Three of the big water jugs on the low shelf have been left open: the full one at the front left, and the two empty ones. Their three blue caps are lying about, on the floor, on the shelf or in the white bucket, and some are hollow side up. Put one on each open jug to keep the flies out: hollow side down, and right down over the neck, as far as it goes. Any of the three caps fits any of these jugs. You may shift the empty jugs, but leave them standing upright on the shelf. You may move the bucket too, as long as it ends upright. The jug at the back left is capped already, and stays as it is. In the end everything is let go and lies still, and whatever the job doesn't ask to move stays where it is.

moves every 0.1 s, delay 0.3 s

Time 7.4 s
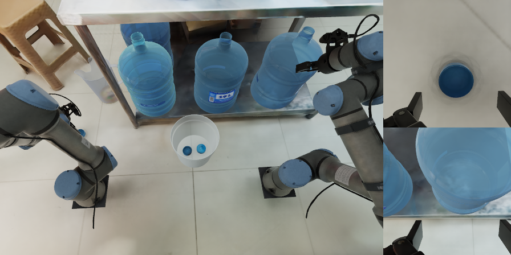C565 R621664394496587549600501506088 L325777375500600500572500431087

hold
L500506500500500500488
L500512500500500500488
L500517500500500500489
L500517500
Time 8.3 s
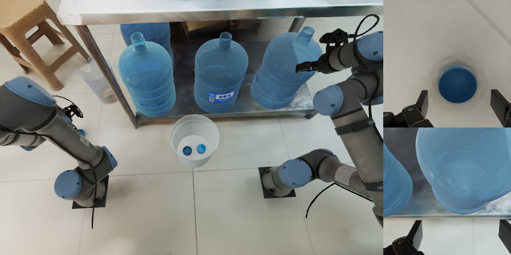C565 R621664394496587549600501506088 L324782375499600500572500431075

L500511500
L500515500
L500513500
L501512499
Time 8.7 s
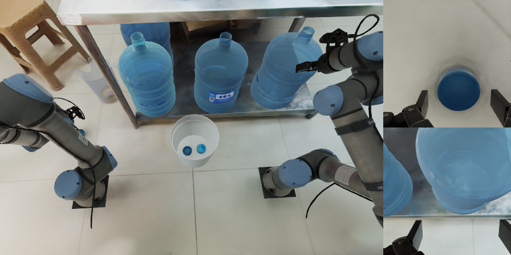C565 R621664394496587549600501506088 L324787375499600500572500431075

L501510499
L501508499
L500504500500500499464
L500502500500500499464
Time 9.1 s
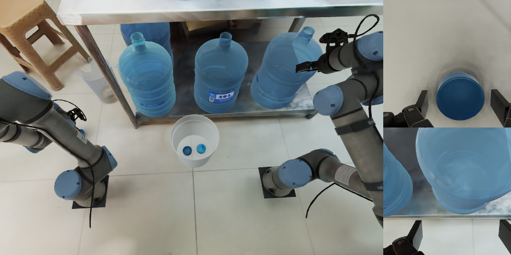C565 R621664394496587549600501506088 L325792375499600500572500431075

L500500500500500500466
L499500501500500500483
L500500500500500500483
L500500500500500500483
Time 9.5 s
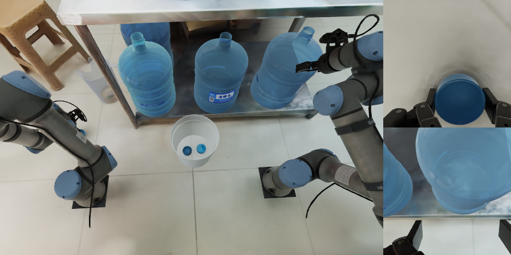C565 R621664394496587549600501506088 L325793375500600500572500431057

hold
hold
hold
hold
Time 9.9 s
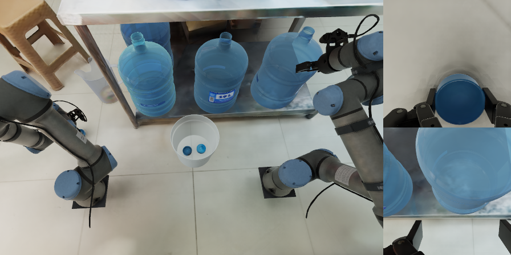C565 R621664394496587549600501506088 L325793375500600500572500431057

L500494500
L500488500
L500483500
L499483501
L499484501
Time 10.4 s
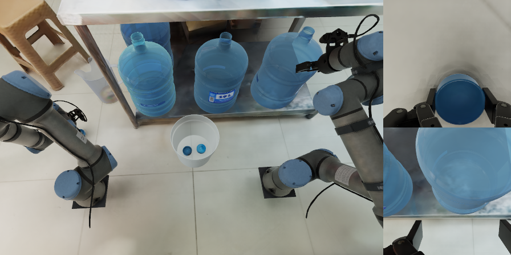C565 R621664394496587549600501506088 L325792375500600500572500431057

L499490501
L499496501
hold
hold
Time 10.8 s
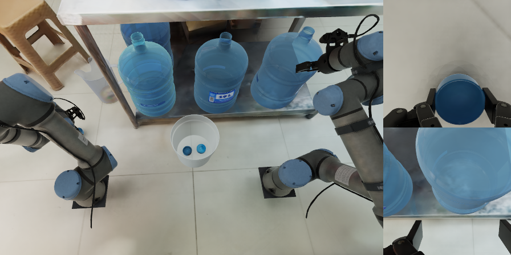C565 R621664394496587549600501506088 L325787375500600500572500431057

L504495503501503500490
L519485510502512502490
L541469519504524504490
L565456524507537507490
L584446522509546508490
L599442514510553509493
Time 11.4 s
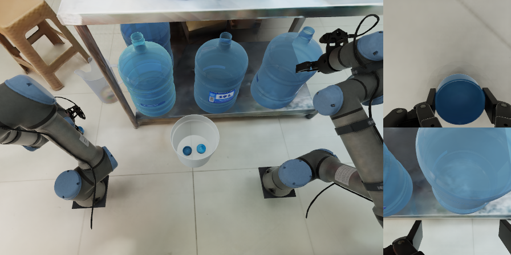C565 R621664394496587549600501506088 L329783376499600501566502425057

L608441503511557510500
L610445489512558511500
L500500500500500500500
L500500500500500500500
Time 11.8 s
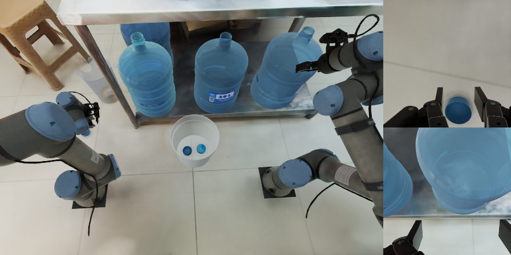C565 R621664394496587549600501506088 L359764382493599515514516402040

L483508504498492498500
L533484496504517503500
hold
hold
